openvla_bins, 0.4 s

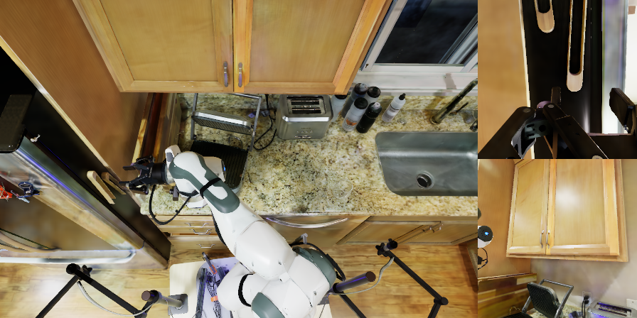R -384 57 1027, -98 7 17, -3 85 -53, 52. Camera 1438, 0 -47 -88

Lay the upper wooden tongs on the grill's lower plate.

121 130 126 127 120 130 154
